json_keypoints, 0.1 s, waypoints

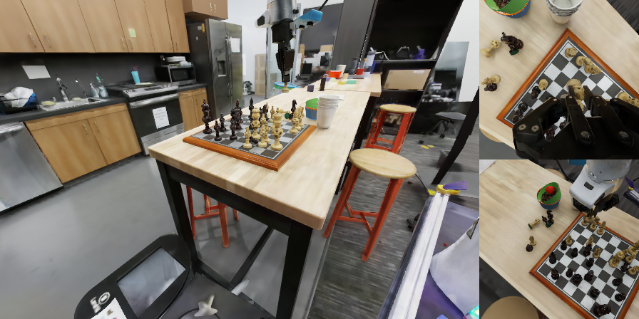R 564 -172 199, -13 -9 -99, -79 62 4, 21. Camera 152 424 271, 65 -58 -49, -67 -74 -3
{"arm": {"points": [579.0, -161.8, 317.4, 579.9, -185.0, 197.9, 547.9, -160.0, 199.7]}}

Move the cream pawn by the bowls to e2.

{"arm": {"points": [537.0, -85.8, 263.6, 532.8, -106.3, 145.0, 517.5, -93.2, 145.0]}}
